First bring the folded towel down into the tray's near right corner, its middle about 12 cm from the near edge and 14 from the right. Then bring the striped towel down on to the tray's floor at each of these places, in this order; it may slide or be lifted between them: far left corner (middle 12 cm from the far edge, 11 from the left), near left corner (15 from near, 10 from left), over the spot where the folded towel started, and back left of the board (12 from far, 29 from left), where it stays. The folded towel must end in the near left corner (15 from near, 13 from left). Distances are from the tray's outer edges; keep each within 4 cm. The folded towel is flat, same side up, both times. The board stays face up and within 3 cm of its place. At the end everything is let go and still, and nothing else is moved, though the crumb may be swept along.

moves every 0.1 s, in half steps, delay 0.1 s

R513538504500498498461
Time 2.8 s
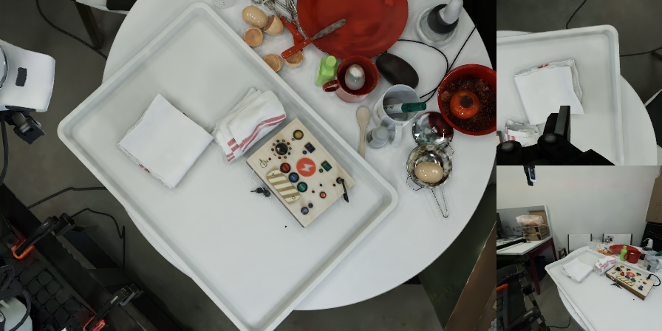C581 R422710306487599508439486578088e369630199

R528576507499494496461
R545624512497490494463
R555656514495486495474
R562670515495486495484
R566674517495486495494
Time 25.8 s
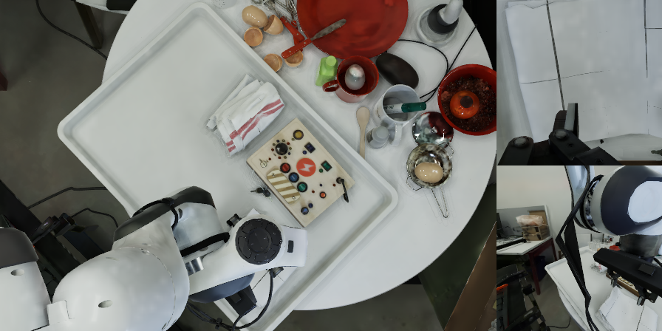C581 R508807253498600501435498576078e445651230

R496498468
R498492490
R500490498
R500488500
R500488500
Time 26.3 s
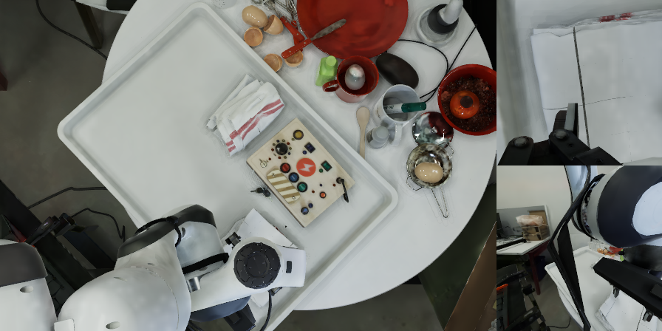C581 R508809250499600501435498576078e446651227

R498490498
R497490496
R497490494
R499488494
R499490494
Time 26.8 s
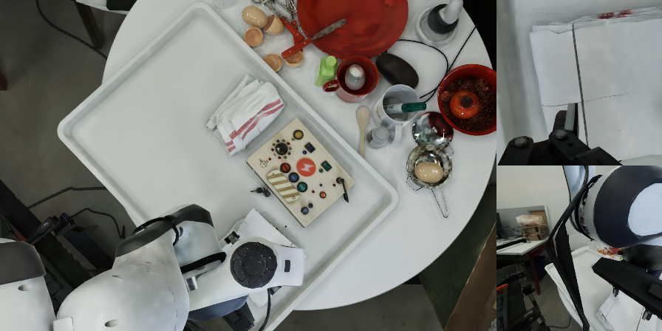C581 R508808250500600501434499575078e445651227

R499494496
hold
hold
hold
hold
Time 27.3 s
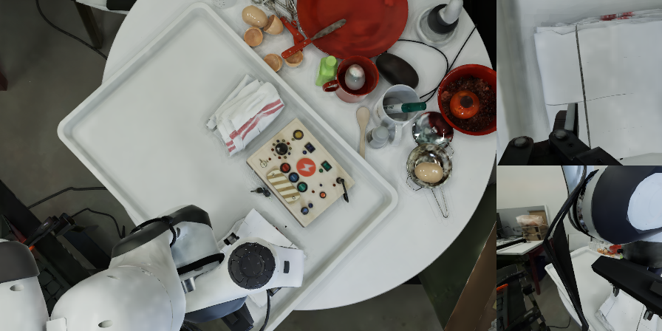C581 R508807249500600501434500575078e445650228

hold
R503528506498496502470
R506556511498492502470
R508576513498490502473
R515590516498490502483
R521584515500492500494
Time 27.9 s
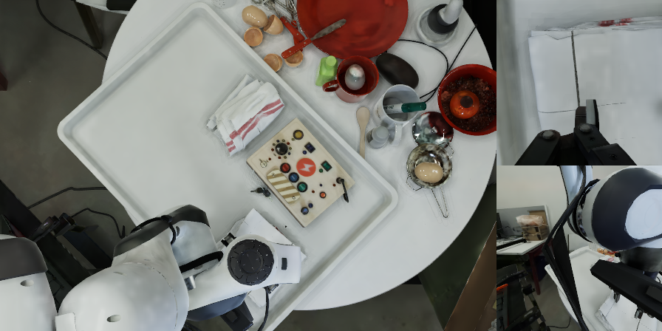C581 R506814250499600499431500572048e448654229

R523572512
R522560508
R521552506
R502542514
R486536523502500498500
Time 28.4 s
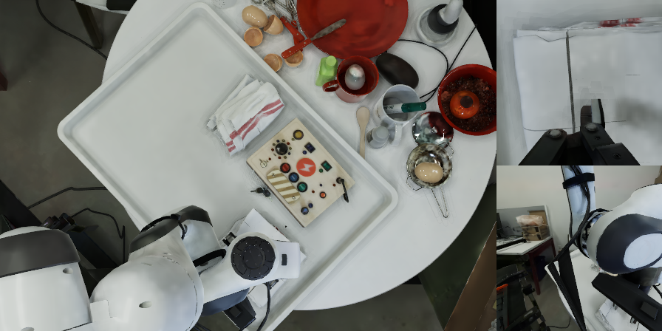C581 R506821251499600499430500571048e452660232

R452528547
R421522567502504500500
R398518587
R386514598
R380516603
